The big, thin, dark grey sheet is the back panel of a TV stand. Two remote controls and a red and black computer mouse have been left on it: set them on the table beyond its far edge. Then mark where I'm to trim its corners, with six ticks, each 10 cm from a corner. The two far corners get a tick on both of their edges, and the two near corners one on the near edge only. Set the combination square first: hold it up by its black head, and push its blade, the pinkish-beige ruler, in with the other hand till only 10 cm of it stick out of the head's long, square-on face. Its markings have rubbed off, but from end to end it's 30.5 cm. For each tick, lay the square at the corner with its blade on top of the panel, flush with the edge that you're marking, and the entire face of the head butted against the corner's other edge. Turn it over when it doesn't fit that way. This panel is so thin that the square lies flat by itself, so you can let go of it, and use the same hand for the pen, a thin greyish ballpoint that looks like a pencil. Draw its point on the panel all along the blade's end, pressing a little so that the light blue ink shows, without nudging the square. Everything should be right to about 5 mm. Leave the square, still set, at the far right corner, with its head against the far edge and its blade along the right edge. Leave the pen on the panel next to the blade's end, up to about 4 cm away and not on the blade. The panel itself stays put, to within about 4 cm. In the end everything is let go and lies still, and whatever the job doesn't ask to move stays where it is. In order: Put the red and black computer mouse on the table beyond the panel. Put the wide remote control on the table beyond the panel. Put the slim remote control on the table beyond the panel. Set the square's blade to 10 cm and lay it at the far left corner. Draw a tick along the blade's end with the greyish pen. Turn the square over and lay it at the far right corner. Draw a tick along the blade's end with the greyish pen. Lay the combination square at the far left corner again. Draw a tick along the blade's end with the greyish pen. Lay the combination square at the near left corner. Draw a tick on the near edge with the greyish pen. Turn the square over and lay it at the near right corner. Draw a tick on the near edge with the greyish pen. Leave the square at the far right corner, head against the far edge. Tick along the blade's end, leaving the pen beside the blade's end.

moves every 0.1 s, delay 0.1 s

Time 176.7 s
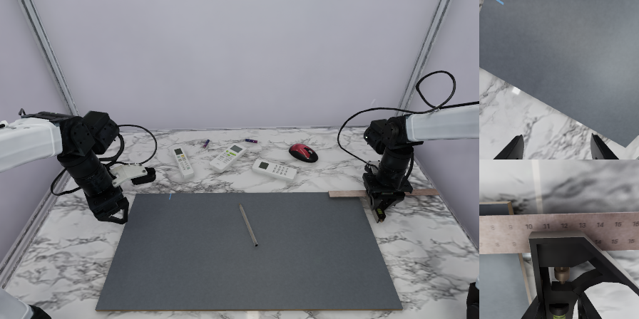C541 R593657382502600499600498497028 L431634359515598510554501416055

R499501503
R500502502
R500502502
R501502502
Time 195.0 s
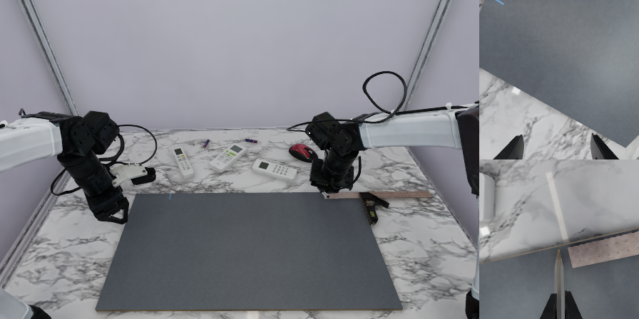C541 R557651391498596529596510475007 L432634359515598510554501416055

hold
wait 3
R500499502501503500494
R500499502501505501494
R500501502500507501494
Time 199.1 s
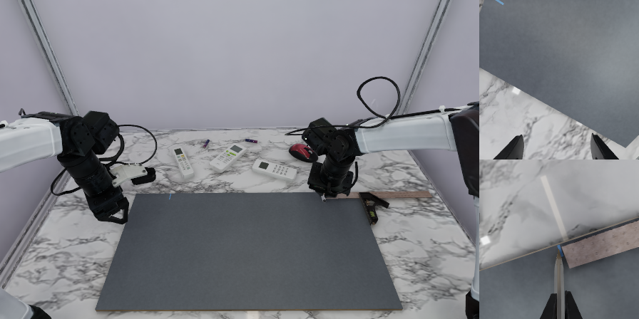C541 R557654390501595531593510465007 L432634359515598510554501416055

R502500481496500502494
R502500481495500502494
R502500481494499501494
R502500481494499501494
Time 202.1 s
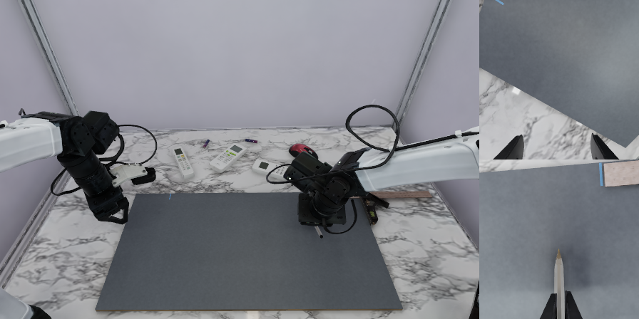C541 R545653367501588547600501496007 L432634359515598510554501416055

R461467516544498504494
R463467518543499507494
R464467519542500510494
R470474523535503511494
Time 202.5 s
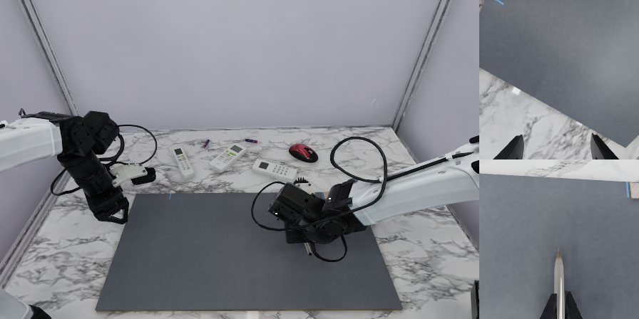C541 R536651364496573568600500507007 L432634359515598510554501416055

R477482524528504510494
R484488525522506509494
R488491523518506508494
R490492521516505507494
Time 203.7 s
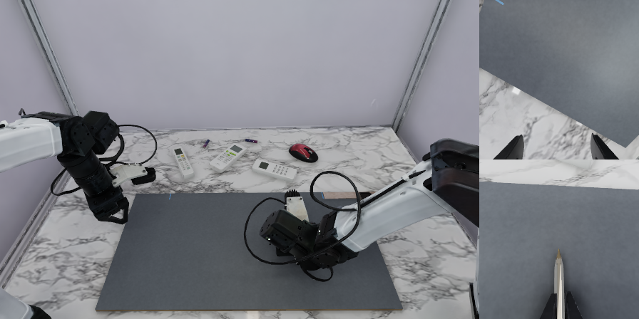C541 R532659366494563578600501507007 L432634359515598510554501416055

R496495513509503502494
R496496512509503502494
R497496512508503502494
R497496512508503502494
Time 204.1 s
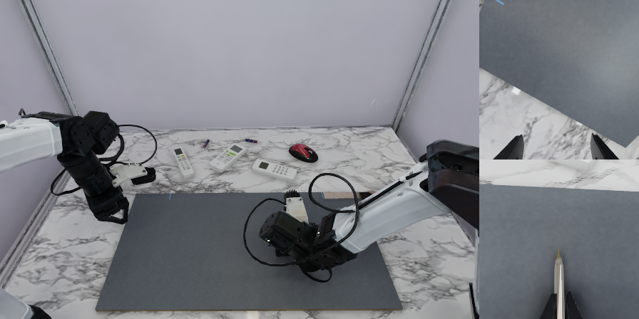C541 R532659366495562579600501506007 L432634359515598510554501416055

R497496512508503502494
R497496512508503502494
R497496512508503502494
R496496510507502502494
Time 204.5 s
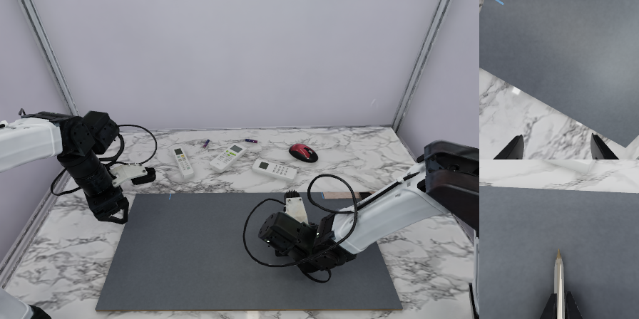C541 R532659367496560580600500506007 L432634359515598510554501416055

R496495507505501503494
R495495505503501503494
R496495503502501503494
R497495503501501503494
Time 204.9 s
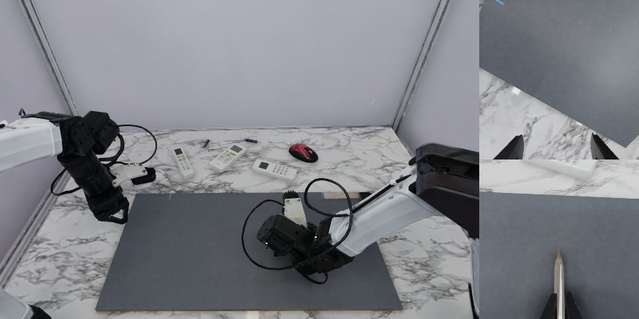C541 R531659368496557582600500505007 L432634359515598510554501416055

R497495502
R497495502
R497495502
R497495502
R498496502
R497495502
R498496502
R498496502
R498496502
R498496502
R498496501
R497496501
R498497500
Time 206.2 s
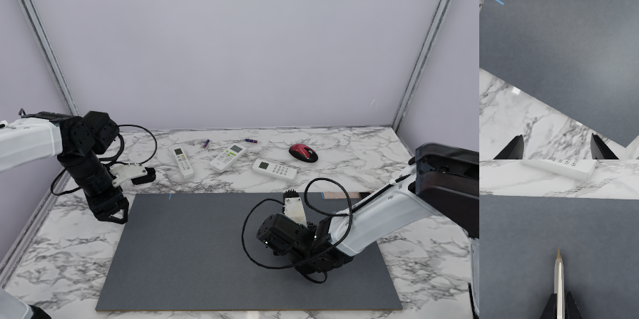C541 R531659368496557582600501504007 L432634359515598510554501416055

R498498500
hold
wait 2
R500499500500499500518
R500499500500499500518
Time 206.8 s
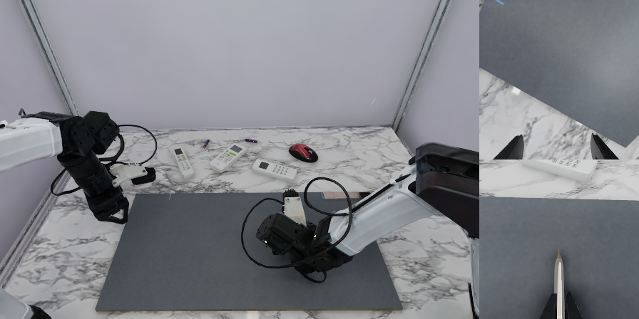C541 R531659369495556582600502504007 L432634359515598510554501416055

R502489501499500500516
R506480503
R516467505492501499535
R525459506485501498534
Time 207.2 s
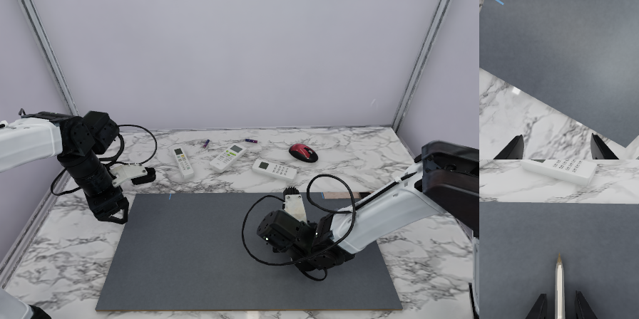C541 R531655369495557582600504504030 L432634359515598510554501416055

R536469506479500497522
R546485503475498494500
R542506496477496491500
R542518493475495490500
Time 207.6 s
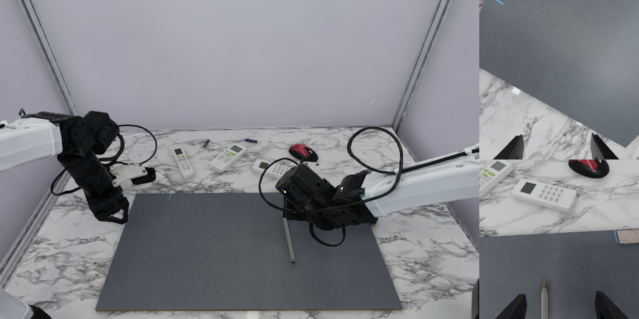C541 R540641375494566575599510499057 L432634359515598510554501416055

R541519493474494492500
R537514494477494494500
R540508498477495496500
R538505497477494497500
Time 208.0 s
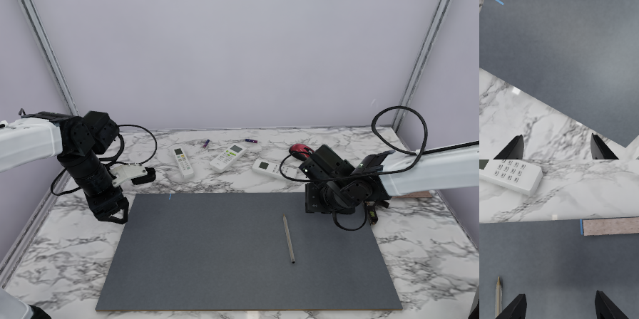C541 R554644377499581558600504496057 L432634359515598510554501416055

R533506496478494497500
R537507495477494497500
R537508493475493497500
R533508493477494498500
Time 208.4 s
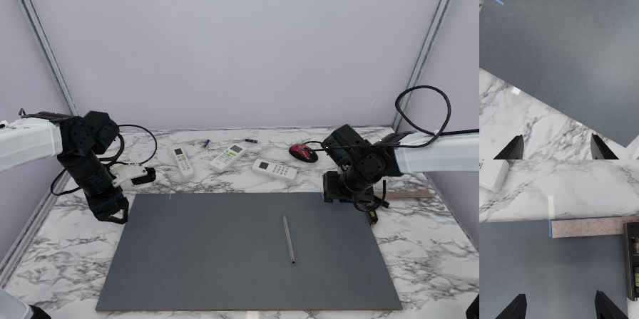C541 R566644381499590544600504495057 L432634359515598510554501416055

R537509493476494498500
R536515490474493497500
R534518489473493497500
R531521488474494497500
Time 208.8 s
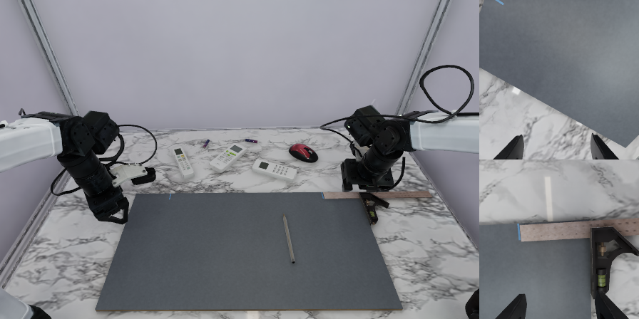C541 R576642384499595532600503494057 L432634359515598510554501416055

R524522486477494498500
R519522484479494499500
R515520485481494499500
R512517487483495500500
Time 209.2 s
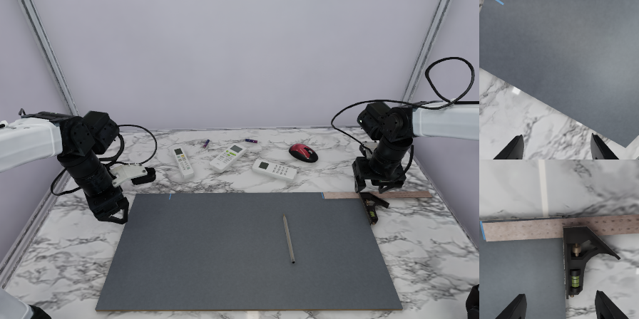C541 R585645385500599516600501495057 L432634359515598510554501416055

R508515488486496500500
R505516487488496500500
R504518486489497500500
R503519487489497500500
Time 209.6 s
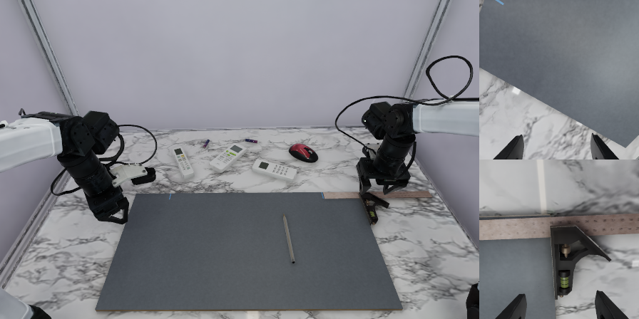C541 R587647385500599511600500497057 L432634359515598510554501416055

R504521488489498500500
R503520488489498500500
R502517488490498500500
R500513489492498500500
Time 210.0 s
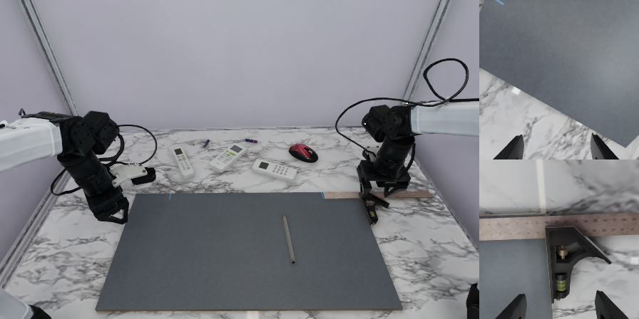C541 R588649385500600509600500497057 L432634359515598510554501416055

R500511489492498500500
R500511489492498500500
R500510490493498500500
R500507492495498500500
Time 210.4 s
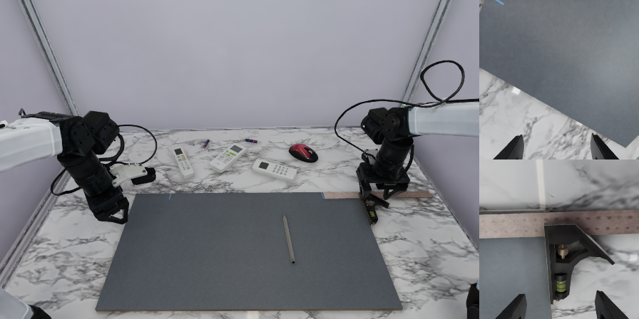C541 R588651384500600505600500498057 L432634359515598510554501416055

R500502496
R500500498
hold
hold
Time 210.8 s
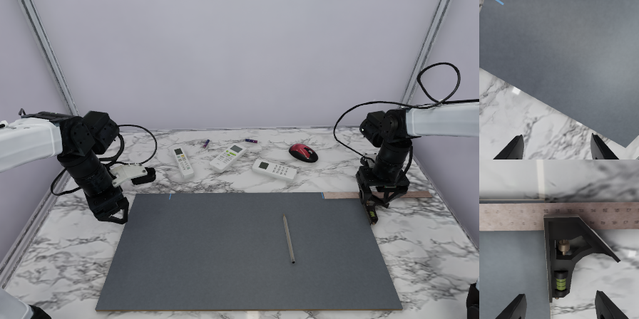C541 R588652382500600501600500499057 L432634359515598510554501416055

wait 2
R501503501
R501507501
R501512501
R500516501
R500518500
R501518498
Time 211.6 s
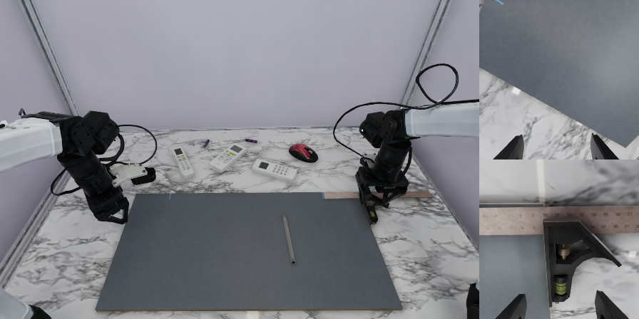C541 R588654383500600502600500499057 L432634359515598510554501416055

R501518497
R501517498
R501515498
R501514498
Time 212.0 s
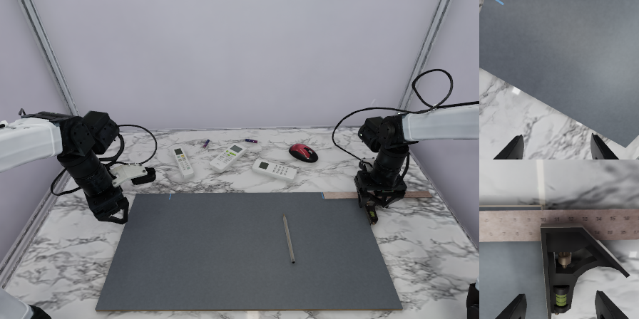C541 R588657383500600502600500499057 L432634359515598510554501416055

R501514497
R501512497
R501511496
R501508497
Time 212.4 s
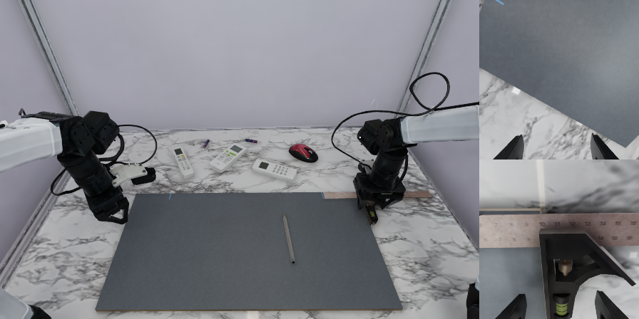C541 R588659383500600502600500499057 L432634359515598510554501416055

R501507497
R501507496
R501507496
R501507496
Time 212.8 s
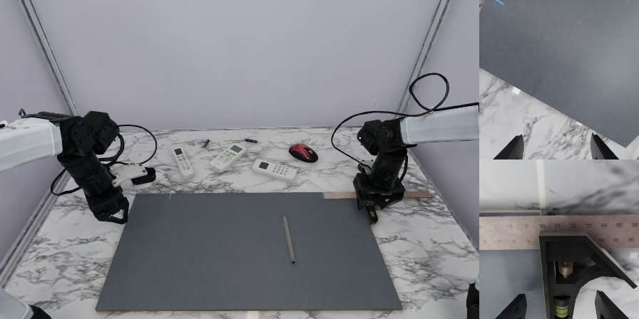C541 R588659383500600502600500499057 L432634359515598510554501416055

R501504498
hold
hold
hold
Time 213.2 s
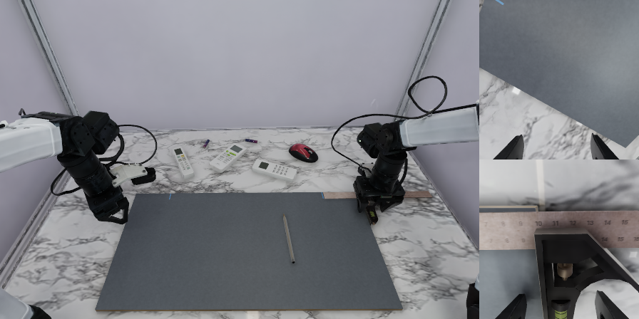C541 R588661382500600502600500499057 L432634359515598510554501416055

hold
hold
R500500499500501500460
R500500499500501500460
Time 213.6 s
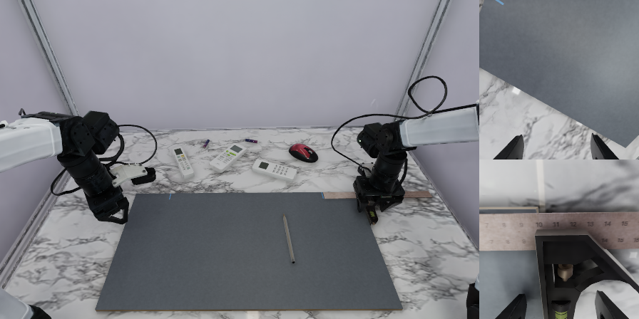C541 R588661382500600502600500499051 L432634359515598510554501416055

R502496499500501500460
R502493500500501501473
R504481500500501501472
R505469499500500501472
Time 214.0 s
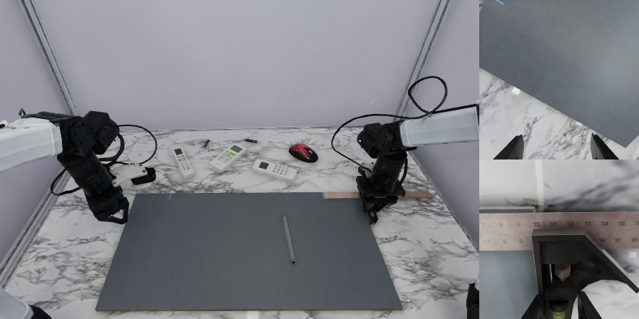C541 R589661382501600502600499499028 L432634359515598510554501416055

R496453496500495501490
R485439493501490500490
R470438493504483500490
R458442496508479502490
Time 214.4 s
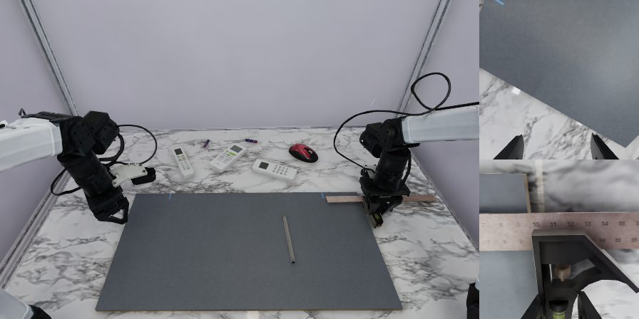C541 R589657377501600491600499503028 L432634359515598510554501416055

R457450498511480503490
R457458496510480503490
R459464495509481503490
R461466497510482503490
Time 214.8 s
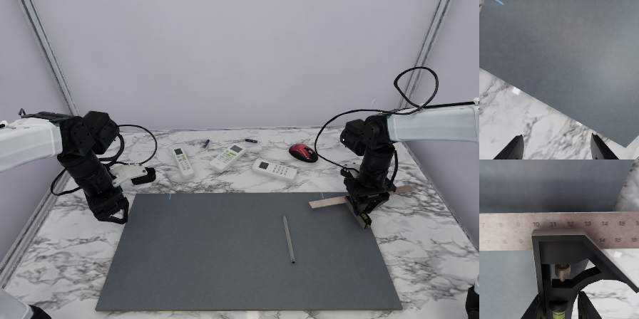C541 R576653372502600492597500524028 L432634359515598510554501416055

R456467497511481504490
R453468497511480504490
R455468499511481505490
R453469499510480505490
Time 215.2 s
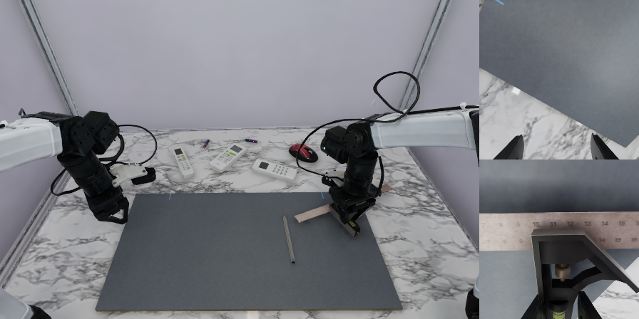C541 R567653367503600492592501540028 L432634359515598510554501416055

R452471499510480505490
R455473500509481505490
R452477497508480504490
R451480495507479504490
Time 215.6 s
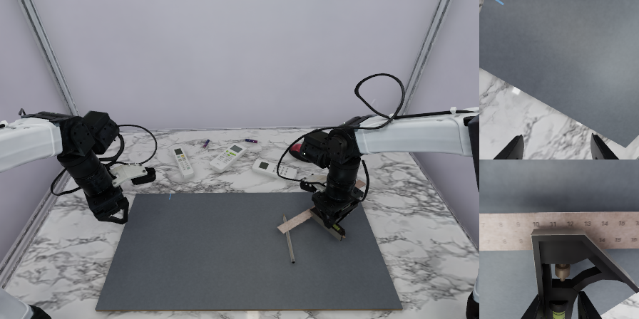C541 R553651363502600495581501559028 L432634359515598510554501416055

R454480496506481504490
R452479495507480504490
R450477494507479505490
R453477495507481505490
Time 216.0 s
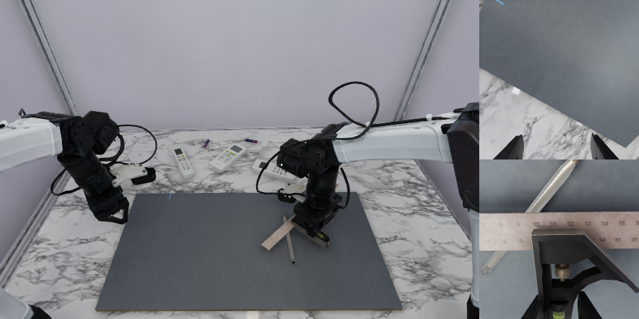C541 R542652358503600495568502573028 L432634359515598510554501416055

R450477493506480505490
R449477492506479505490
R453476493506481505490
R451477491506480506490
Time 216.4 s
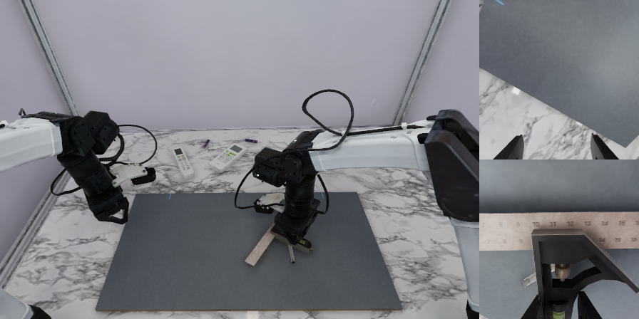C541 R531653355504600495555502584028 L432634359515598510554501416055

R450476489506479506490
R453475491505481506490
R455480492505481506490
R461483493505483506490
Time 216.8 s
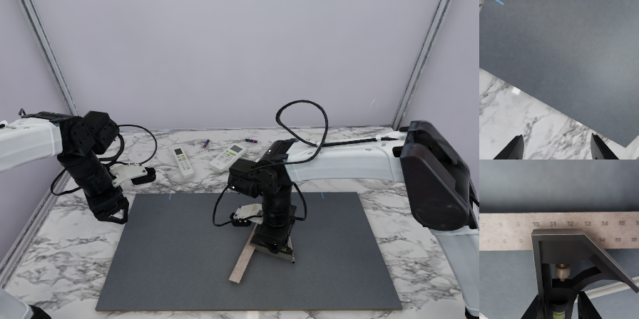C541 R518655349504600496536503593028 L432634359515598510554501416055

R466485495505485506490
R469484496505487506490
R474479499505491507490
R476483499505492508490
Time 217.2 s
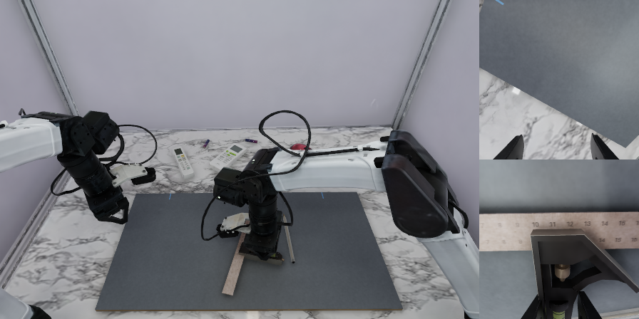C541 R514658348505600496527502596028 L432634359515598510554501416055

R477486498504493508490
R477489498504494508490
R476492498504494508490
R476493497504494508490
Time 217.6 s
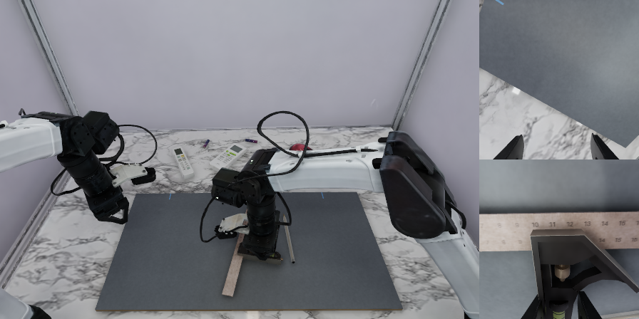C541 R513658348506600497525502597028 L432634359515598510554501416055

R476496497504494508490
R476499497504495508490
R476500497504495508490
R476500497503495508490
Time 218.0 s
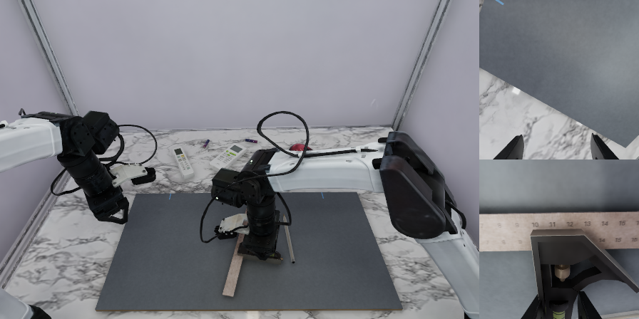C541 R513658348506600497524501597028 L432634359515598510554501416055

R475499497503495508490
R475499497503495508490
R475499497503495508490
R475499497503495508490
R476499497503496508490
R477499497502496508490
R479498498502497508490
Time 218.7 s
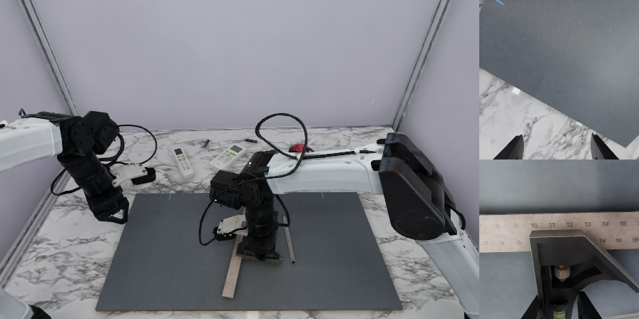C541 R512658348505600500521499598028 L432634359515598510554501416055

R483497498501498507490
R485496499500499506490
R486496499500499506490
R486496499500500506490
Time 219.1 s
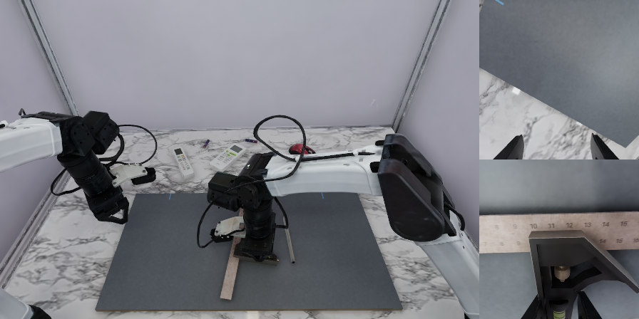C541 R511659348504600500520499598028 L432634359515598510554501416055

R487496500500500506490
R491496500500501504490
R495496501500502503490
R501496502
